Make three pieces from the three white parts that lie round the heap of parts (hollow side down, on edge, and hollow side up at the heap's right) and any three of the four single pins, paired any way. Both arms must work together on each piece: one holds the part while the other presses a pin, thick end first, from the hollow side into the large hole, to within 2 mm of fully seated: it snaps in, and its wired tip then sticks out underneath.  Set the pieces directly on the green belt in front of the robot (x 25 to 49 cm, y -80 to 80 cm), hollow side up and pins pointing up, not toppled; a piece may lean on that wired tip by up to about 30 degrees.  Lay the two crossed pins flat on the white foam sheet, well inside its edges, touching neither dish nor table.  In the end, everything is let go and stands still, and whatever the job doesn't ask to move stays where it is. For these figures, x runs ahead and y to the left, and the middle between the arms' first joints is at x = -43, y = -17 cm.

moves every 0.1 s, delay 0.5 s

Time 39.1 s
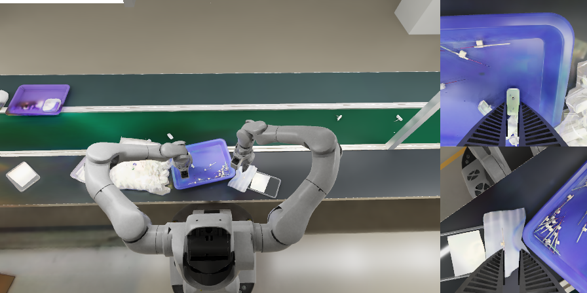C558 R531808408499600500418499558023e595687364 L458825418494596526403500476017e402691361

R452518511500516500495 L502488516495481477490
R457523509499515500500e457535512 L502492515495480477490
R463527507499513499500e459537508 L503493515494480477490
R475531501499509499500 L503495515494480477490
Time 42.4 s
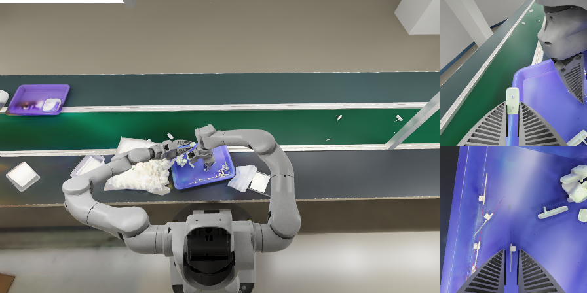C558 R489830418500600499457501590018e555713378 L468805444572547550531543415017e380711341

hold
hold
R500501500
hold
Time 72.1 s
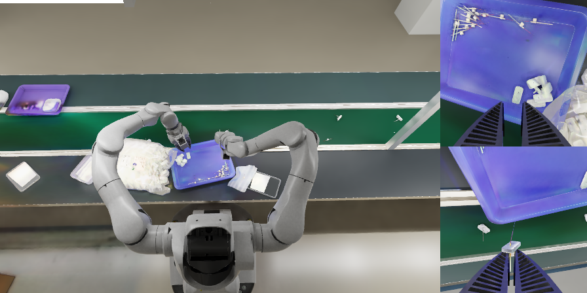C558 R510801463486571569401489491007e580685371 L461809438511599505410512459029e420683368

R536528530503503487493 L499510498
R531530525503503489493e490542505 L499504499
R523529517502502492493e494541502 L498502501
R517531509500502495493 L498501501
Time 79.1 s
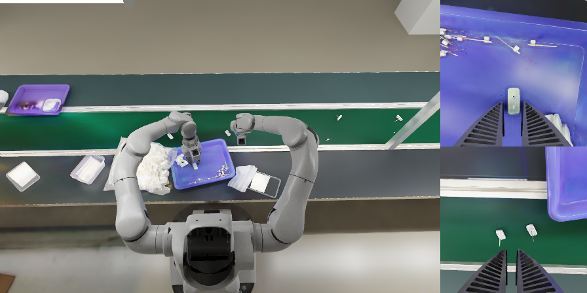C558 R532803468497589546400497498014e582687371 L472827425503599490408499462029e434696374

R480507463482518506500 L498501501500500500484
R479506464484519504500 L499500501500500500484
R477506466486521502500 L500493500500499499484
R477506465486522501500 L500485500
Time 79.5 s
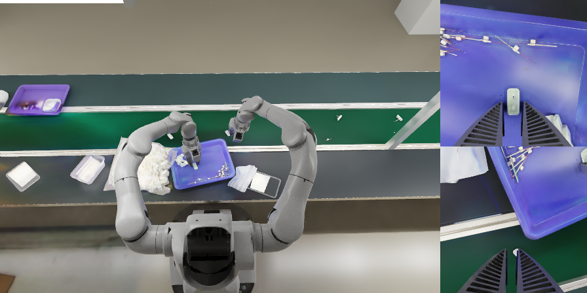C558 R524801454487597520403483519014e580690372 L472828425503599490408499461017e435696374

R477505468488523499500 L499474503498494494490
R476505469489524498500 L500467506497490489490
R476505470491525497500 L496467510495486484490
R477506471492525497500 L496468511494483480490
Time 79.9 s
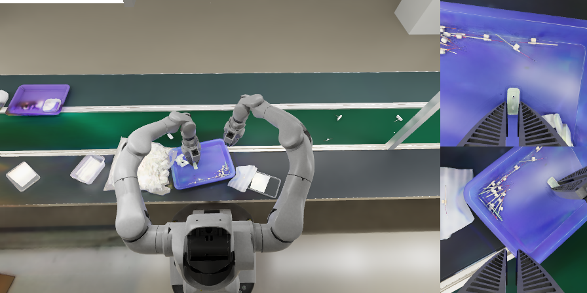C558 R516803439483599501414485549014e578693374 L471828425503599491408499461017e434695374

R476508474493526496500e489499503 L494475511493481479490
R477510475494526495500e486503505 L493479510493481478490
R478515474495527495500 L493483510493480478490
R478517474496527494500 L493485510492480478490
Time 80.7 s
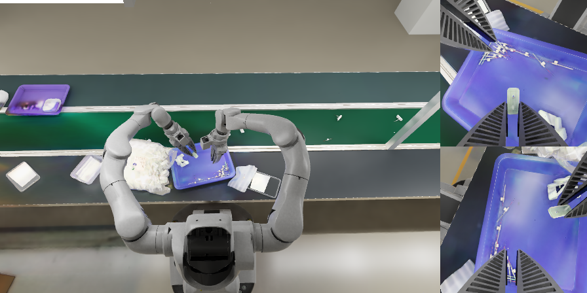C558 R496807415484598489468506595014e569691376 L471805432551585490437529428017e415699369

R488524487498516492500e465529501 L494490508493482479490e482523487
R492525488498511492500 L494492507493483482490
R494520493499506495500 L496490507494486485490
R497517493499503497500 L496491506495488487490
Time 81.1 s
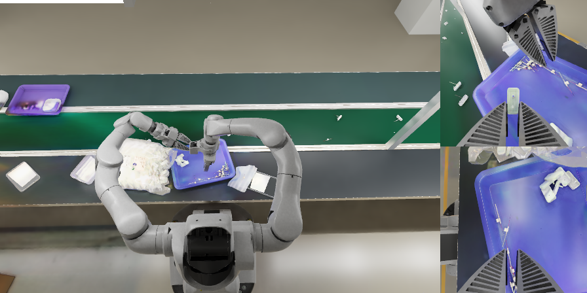C558 R487812408488599491501509600014e559695377 L470799436575566499466537413017e406707365

R500510496e493498499 L497493505497491490490
R501505497e495491499 L498494504497494492490
R498498503 L499496503499497495490
R498499501
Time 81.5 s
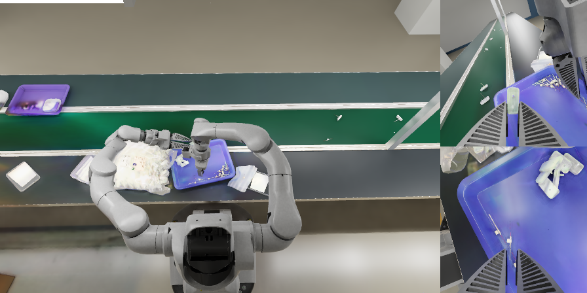C558 R482821404497600492522508597014e546704378 L468793440590541516501533406017e398716360

hold
L501498502
L501497502
Le497499498
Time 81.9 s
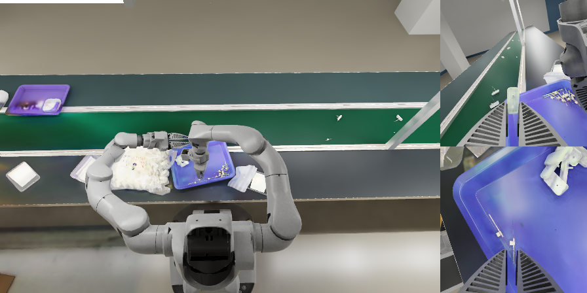C558 R482823403498600492524509597014e543705377 L467791441592532523513529405017e396718357

hold
L499504498
L500502499
hold
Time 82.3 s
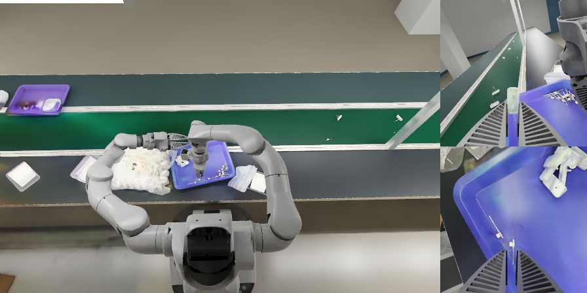C558 R482823403498600492524509597014e543704377 L467791442592532523513530405017e396719357

hold
hold
hold
hold
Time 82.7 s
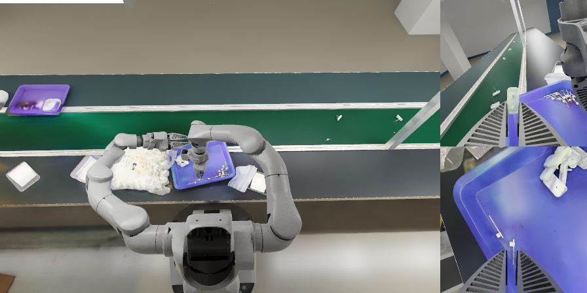C558 R482823403498600492524509597014e543704377 L467790442592531523513530405017e395719357

R500502500
R500504500
R500506500
R500505500
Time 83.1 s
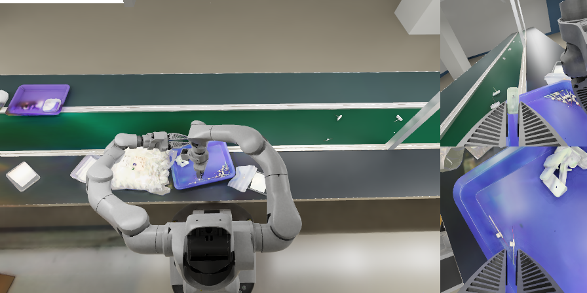C558 R482823403498600492524509597014e543705377 L467790442592531523513530405017e395719356

R500505500e498495500
R500505501e498494500
R497502503
R499501501
R500503499
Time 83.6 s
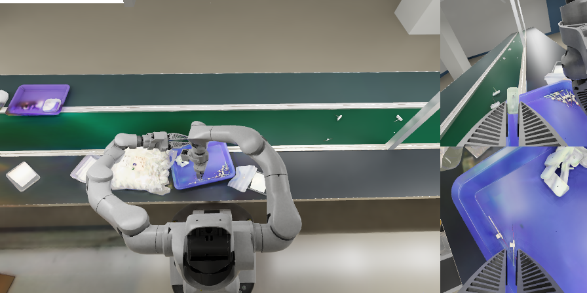C558 R481825402498600491524509597014e543705377 L467790442592531523513530405017e395719356

R500505499
R500505499
R499505499
R500505500
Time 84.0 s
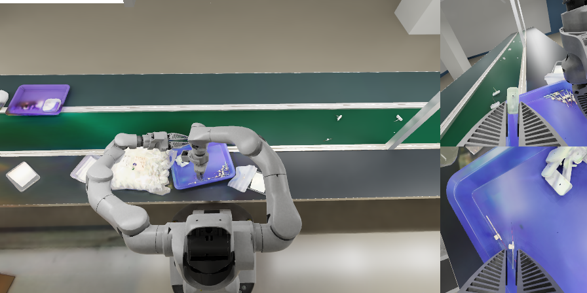C558 R482827403498600492524508597014e542705377 L467790442592531523513530405017e395719356

R500504500
R500503500
R501502500e499496500
Re500495500
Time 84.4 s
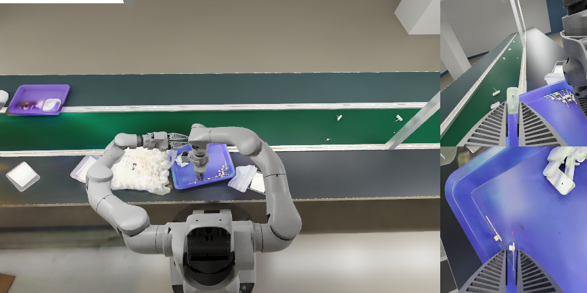C558 R481829402498600492524509597014e542706377 L467790442592531523513530405017e395719356

R500500500
hold
R500499500
R501498500
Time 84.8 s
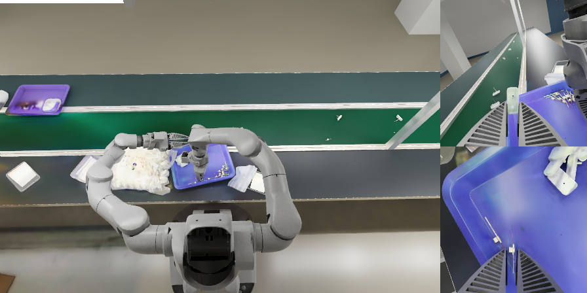C558 R481830402498600492524509597014e542706377 L467790442592531523513530405017e395719356

R501497500
R501497500
R501498500
hold
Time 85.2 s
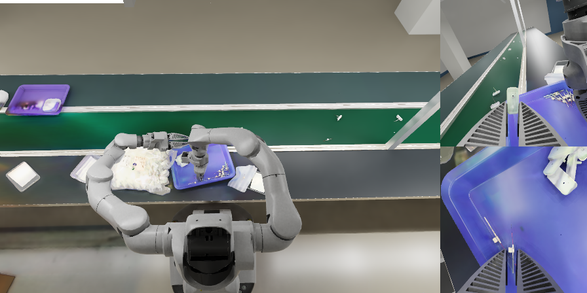C558 R481830402498600492524509597014e541705377 L467790442592531523513530405017e395719356

hold
hold
R500500500
hold
hold
R500501501500500500485
R500501500500500500485
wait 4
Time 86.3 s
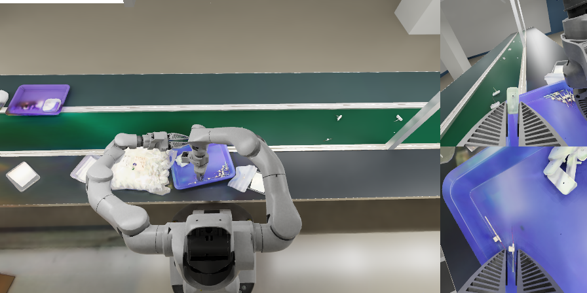C558 R482829402498600491524509597002e541705377 L467790442592531523513530405017e395719356

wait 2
R501494500501499500500
R502487500501497499500
R502477501503490498500
R502472503505484496500
R498469504506478496500
R497469506507474495500
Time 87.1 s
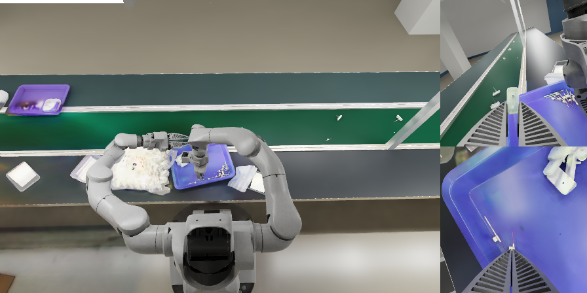C558 R482829402498600492524508597000e541704377 L467790442592531523513530405017e395719356

R496470508507472495500
R494472509506471495500e495476494
R492474510506471495500e498480495
R491477508505472496500
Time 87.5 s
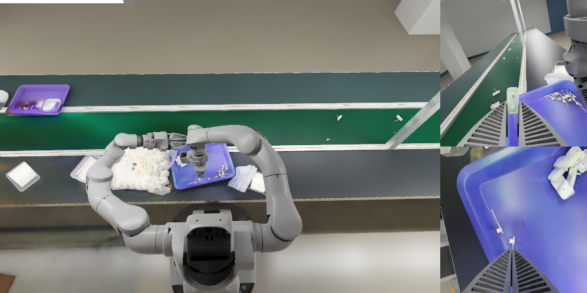C558 R483821403504600498503502600000e540696376 L467790442592531523513530405017e395719356

R490477510505471496500
R491477511506471495500
R490478511506471495500e505483495
R490479511506471495500e509487497
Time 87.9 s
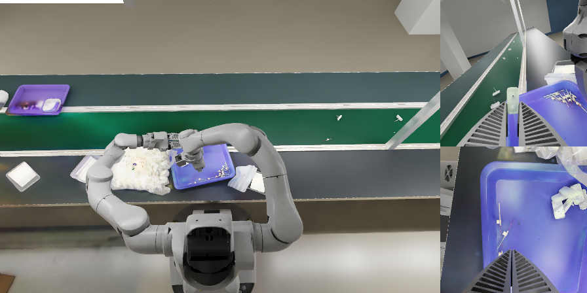C558 R481810408509599511463493593000e538685373 L467790442592531523513530405017e395719356

R490481510505471496500
R490481511505471496500
R491481513505471496500
R489482513506471496500e513489498
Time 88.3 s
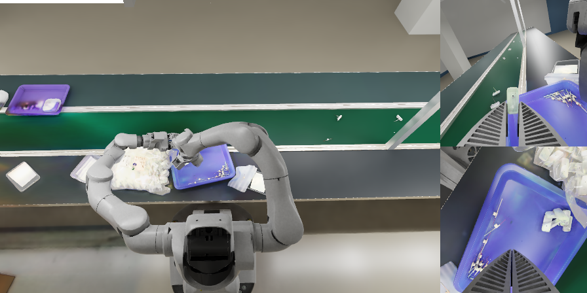C558 R476802413508597523428490568000e538677371 L467790442592531523513530405017e395719356

R489482513506471497500e515492499
R489484511505472497500
R490484512506471496500
R489484513506471496500
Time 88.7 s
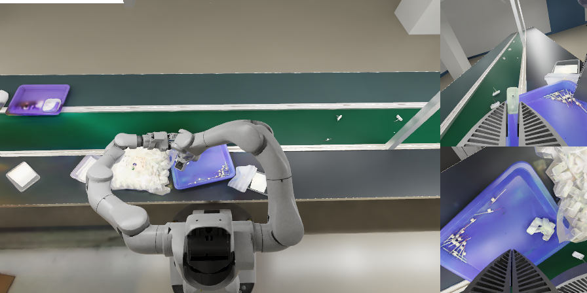C558 R471796418501595532406490532000e541672370 L467790442592531523513530405017e395719356

R490484514506471497500
R490484514507472497500e513496499
R491485514507472497500e512498500
R490487512506473497500
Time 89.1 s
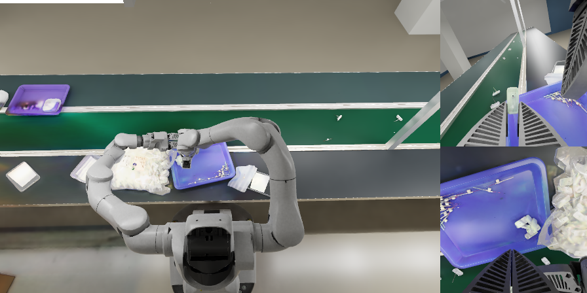C558 R466790422490592539401494489000e546668369 L467790442592531523513530405017e395719356

R493489512506473496500
R492487513507473497500
R494488513507474497500
R494489512507475497500
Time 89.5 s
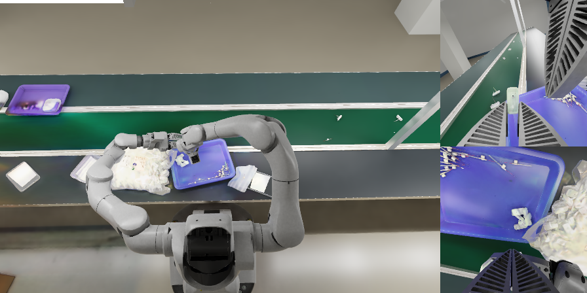C558 R460785427477588541414501448000e549665368 L467790442592531523513530405017e395719356

R495490511507475496500e509504502
R496491511507476496500e509505503
R497496509507476496500
R497497508507475496500
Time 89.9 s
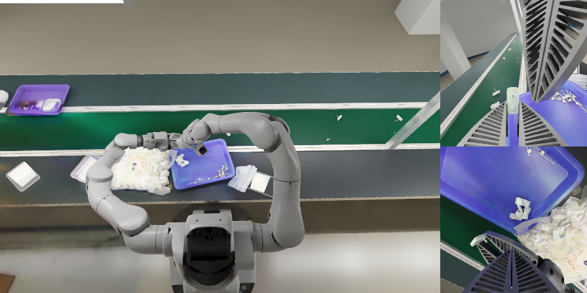C558 R457782431465586537442511420000e552665368 L467790442592531523513530405017e395719356

R497498506506477497500
R499499506506480497500
R501502504505484497500
R502504503504488497500
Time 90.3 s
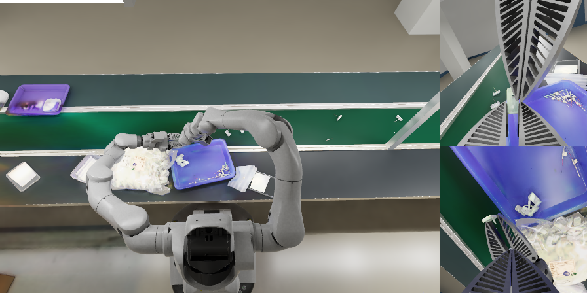C558 R455779435458585532476523406000e554666369 L467790442592531523513530405017e395719356

R502505502502492498500
R502505502501496499500
R500503502
hold
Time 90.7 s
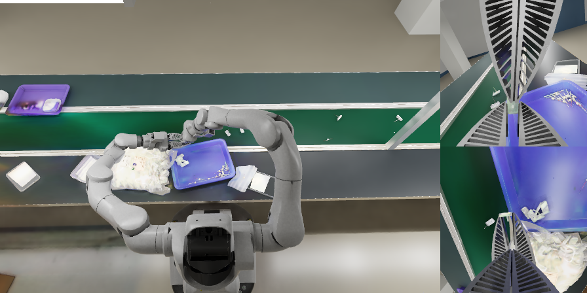C558 R456780436455585526505531405000e556667369 L467790442592531523513530405017e395719356

R498498501
R498498501
R498498502
R499498502
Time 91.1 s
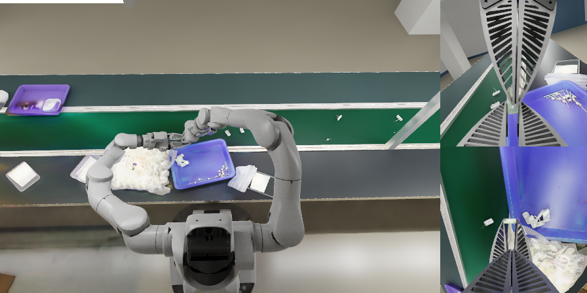C558 R458783437455586524513532406000e556668370 L467790442592531523513530405017e395719356

hold
hold
hold
R501499498498504500519
R503500496496508499519
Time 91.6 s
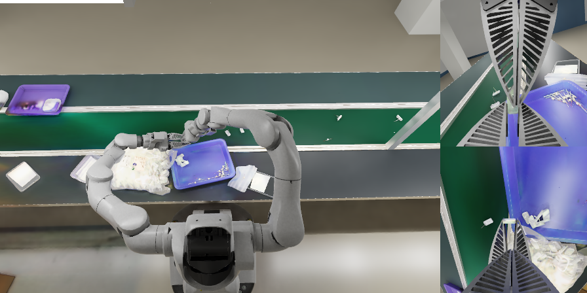C558 R457782437455586524513533406000e555668370 L467790442592531523513530405017e395719356

R505500493493515498515
R506500491491519498500
R509501490490524498500
R510502489490527498500
R511504488491529497500
R510506489491529497500
R510507488492529498500e489511504
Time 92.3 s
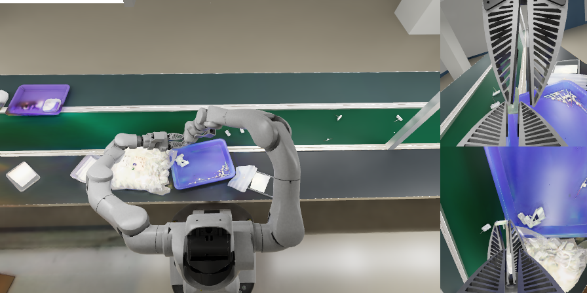C558 R459783434460589523495523403017e553668369 L467790442592531523513530405017e395719356

R509509487492529499500e492512505
R510511487492529499500
R509511489494529498500
R508511489495529498500
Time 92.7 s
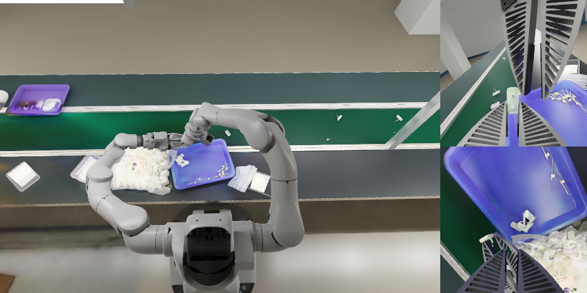C558 R463784431473593525455511411017e547668369 L467790442592531523513530405017e395719356

R506511491496529499500e498511504
R506511492496530500500e502513506
R506514489495531501500
R506514490497530501500
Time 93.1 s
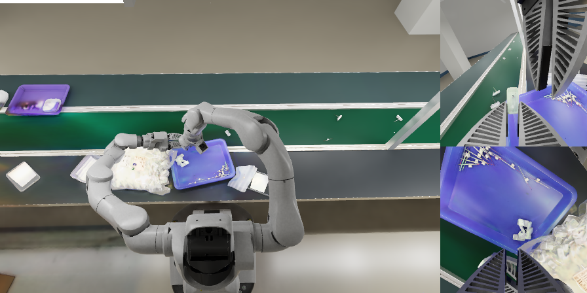C558 R467787426486596525422504437017e544671370 L467790442592531523513530405017e395719356

R506514489497530500500
R507515489497530500500e499516506
R506515490498530501500e500519507
R507517488497531502500
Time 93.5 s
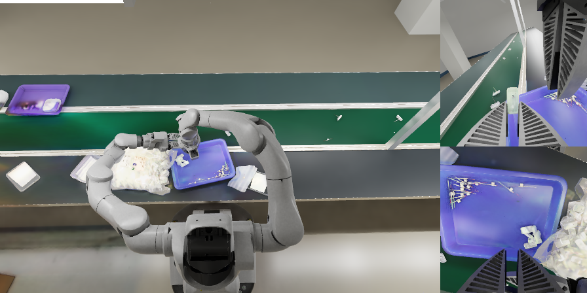C558 R470791423497597523403502477017e542674371 L467790442592531523513530405017e395719356

R506516489497531502500
R504516489497530502500
R503516489498530502500
R503516489498530503500
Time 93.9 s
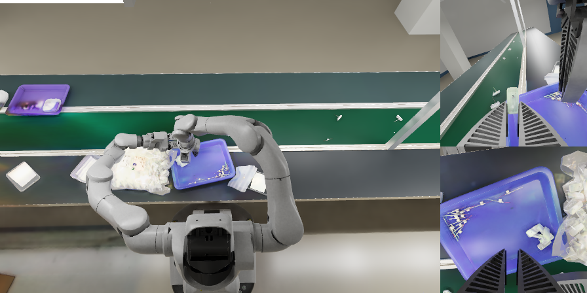C558 R472795420505598521401502514017e540677372 L467790442592531523513530405017e395719356

R502517490499530503500e500524506
R503517491499530504500e502528506
R505520489498531504500
R505519488498530504500
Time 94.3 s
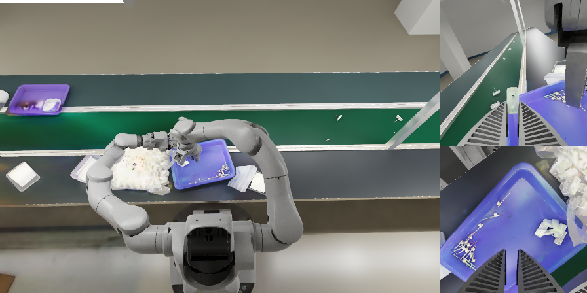C558 R476802416510599513420500560017e538684373 L467790442592531523513530405017e395719356

R503519489498530505500
R504520489498530505500
R505522488498530504500
R506523487498527504500
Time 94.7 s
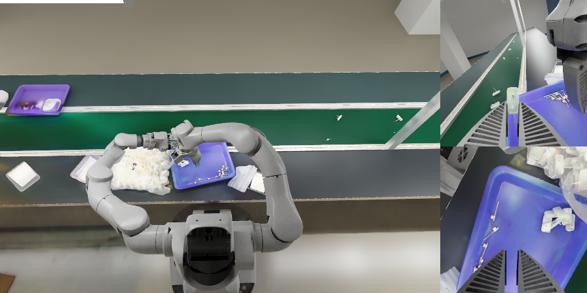C558 R477808412509599507452498588017e538692375 L467790442592531523513530405017e395719356

R506523487498524503500
R506523488498519502500
R506523489498514501500
R504520492499508500500e503511499
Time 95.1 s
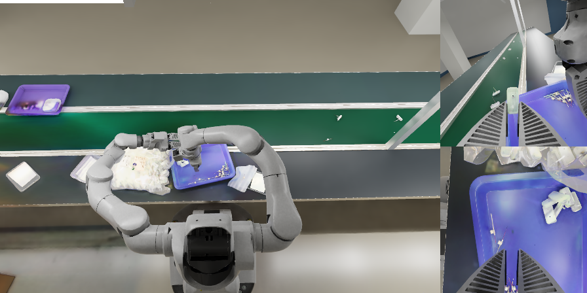C558 R477814408503600502493498600017e539703376 L467790442592531523513530405017e395719356

R501514497500504500500
R497505502
R497502501
R497501499
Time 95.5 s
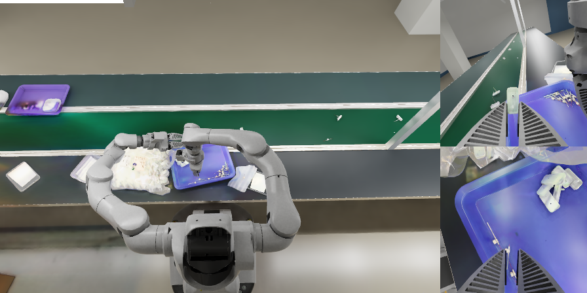C558 R478822404500600500520500598017e542715376 L467790442592531523513530405017e395719356

R497501500
R497500500
R497500499
R498500499
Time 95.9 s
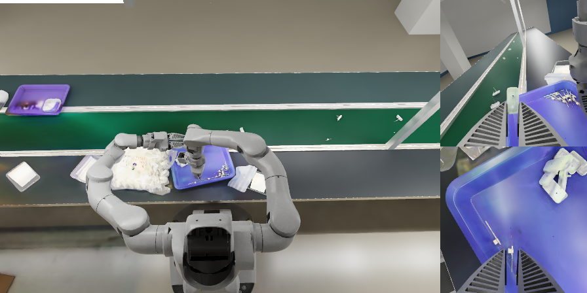C558 R479825403501600500523499597017e542718376 L467790442592531523513530405017e395719356

hold
hold
hold
hold
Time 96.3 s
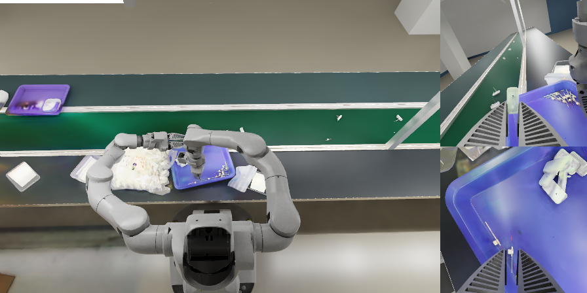C558 R479826404501600500523499597017e542718376 L467790442592531523513530405017e395719356

R499504500
R499507500500501501500
R500507501
R502506500e499488502
R501505500e498484502
R499499506
R499500504
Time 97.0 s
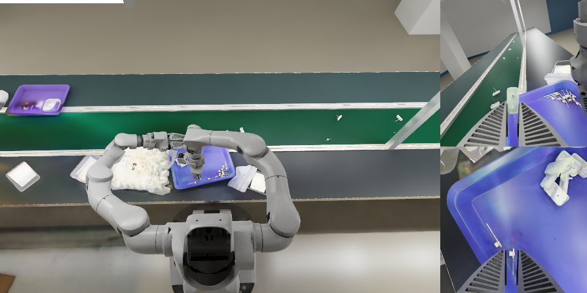C558 R478827403500600500524500597017e542718376 L467790442592531523513530405017e395719356

R501502503
R502502502e496484501
R502502502e495481501
R500500500
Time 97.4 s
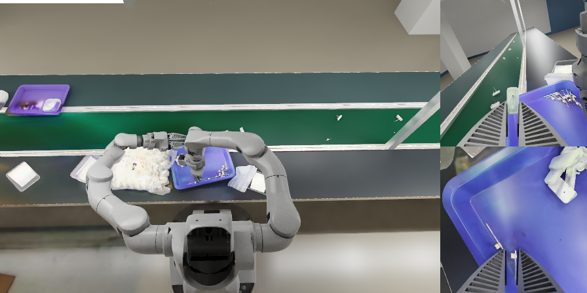C558 R478829403499600500524500597017e542716376 L467790442592531523513530405017e395719356

R500500500500500500500
R502502500
R502500501
hold
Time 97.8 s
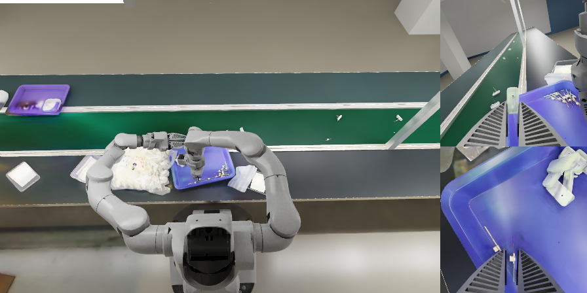C558 R477829403498600500524500597017e542715376 L467790442592531523513530405017e395719356

Re500494501
R503499502
R503497503501499499500e499492501
R506499502
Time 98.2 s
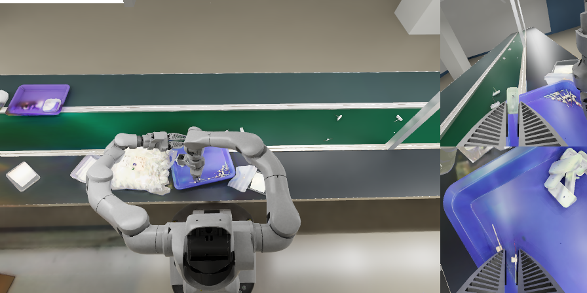C558 R477829403498600500524501597017e542716376 L467790442592531523513530405017e395719356

R504499502
R503500501
R503501502e495485500
R503501502e494482500
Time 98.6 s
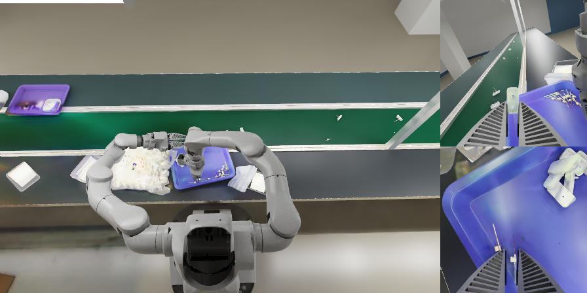C558 R478830403499600500524500597017e542715376 L467790442592531523513530405017e395719356

R500500500
R500500500
hold
R502499501
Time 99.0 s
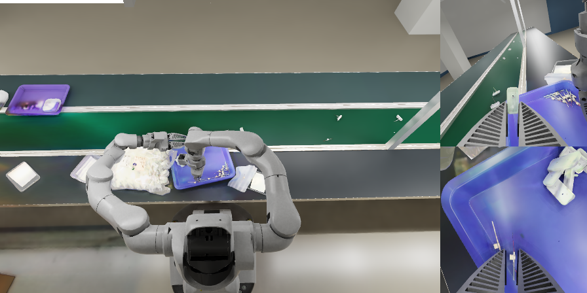C558 R479830403499600500524500597017e542713376 L467790442592531523513530405017e395719356

R502498501
R502498501
R502499501
R502499501
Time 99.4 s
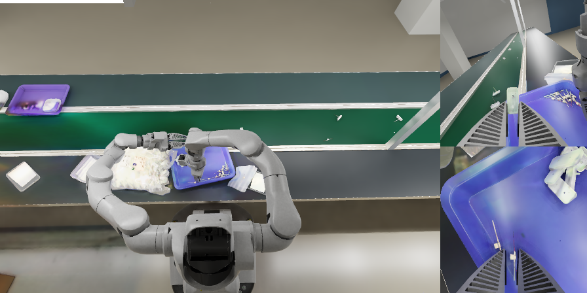C558 R479830403499600500524500597017e542710377 L467790442592531523513530405017e395719356

R502499501
R502500501
hold
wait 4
R500501500
